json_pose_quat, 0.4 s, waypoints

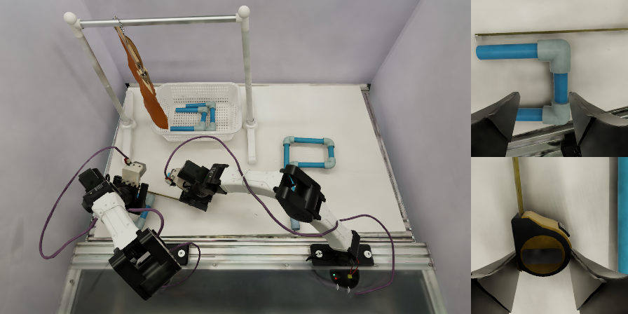R 191 175 22, 12 42 -90, 96 -27 0, 54. L 159 393 78, 49 -13 -87, -27 -96 -1, 57. Camera -164 49 967, 49 0 -87, 0 -100 0
{"right": {"position": [0.191, 0.175, 0.022], "rotation": [0.135, -0.776, -0.590, -0.178], "gripper": 0.054}, "left": {"position": [0.159, 0.393, 0.078], "rotation": [0.030, 0.956, -0.134, 0.258], "gripper": 0.057}}

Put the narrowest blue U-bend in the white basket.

{"right": {"position": [0.187, 0.151, 0.068], "rotation": [0.133, -0.777, -0.590, -0.174], "gripper": 0.030}, "left": {"position": [0.145, 0.375, 0.027], "rotation": [0.034, 0.959, -0.121, 0.253], "gripper": 0.052}}
